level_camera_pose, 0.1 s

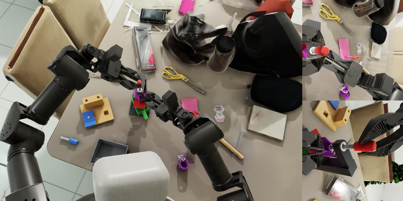R -8 1030 497, -62 44 65, 72 -1 70, 4. L -37 931 509, 76 64 -11, -15 1 -99, 19. Camera 1164, 1 91 42, 100 -1 0
R498757374438544565572499570004 L491733377576564489485501401019

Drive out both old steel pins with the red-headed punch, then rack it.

R498757374438544565572499570000 L490736377575565490486501401000
